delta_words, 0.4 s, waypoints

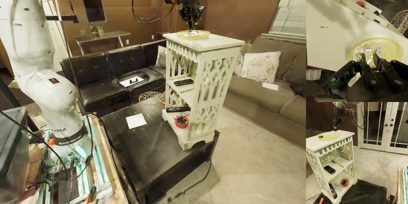R 202 95 798, 27 93 26, -69 0 72, 26. Camera 894, -2 58 82, 100 4 0

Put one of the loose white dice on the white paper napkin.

R right 28 up 2 away 4 tipnear 2 tipleft 2 close 1
